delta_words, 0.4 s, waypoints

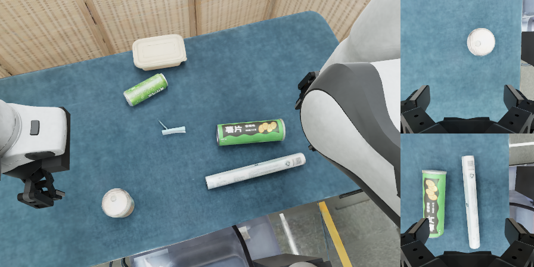R 215 481 221, -1 100 1, 16 2 -99, 85. L -277 481 128, -3 100 1, 17 2 -98, 85. Camera 776, -1 92 39, 100 1 0

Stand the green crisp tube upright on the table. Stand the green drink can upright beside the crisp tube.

R left 14 down 151 away 80 tipnear 2 cw 3 tipleft 10 L right 43 down 89 away 154 tipaway 3 ccw 11 tipleft 7
